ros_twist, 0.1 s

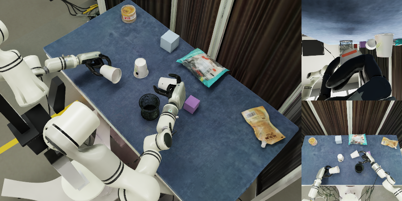R 435 -86 163, 0 99 12, 100 0 0, 80, tips -33 82 128, -46 150 136, -44 80 83, -55 83 62, -71 78 52. L 328 184 73, 23 -93 -29, 97 22 4, 52, tips 27 89 121, 50 132 139, 49 78 90, 57 81 65, 73 79 54. Camera -39 -554 1080, 35 40 -85, 74 -67 -1

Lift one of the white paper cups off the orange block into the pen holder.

right_twist: {linear: {x: 0.000, y: 0.000, z: 0.000}, angular: {x: 0.00, y: 0.00, z: 0.00}}
right_gripper: {position: 0.087}
right_thumb: {thumb_x: 0.000, thumb_y: 0.000, thumb_z: 0.000}
right_index: {index_x: 0.000, index_y: 0.000, index_z: 0.000}
right_middle: {middle_x: 0.000, middle_y: 0.000, middle_z: 0.000}
right_ring: {ring_x: 0.000, ring_y: 0.000, ring_z: 0.000}
right_little: {little_x: 0.000, little_y: 0.000, little_z: 0.000}
left_twist: {linear: {x: 0.028, y: -0.027, z: 0.012}, angular: {x: 0.59, y: -0.40, z: -0.54}}
left_gripper: {position: 0.049}
left_thumb: {thumb_x: 0.000, thumb_y: 0.000, thumb_z: 0.000}
left_index: {index_x: 0.000, index_y: 0.000, index_z: 0.000}
left_middle: {middle_x: 0.000, middle_y: 0.000, middle_z: 0.000}
left_ring: {ring_x: 0.000, ring_y: 0.000, ring_z: 0.000}
left_little: {little_x: 0.000, little_y: 0.000, little_z: 0.000}
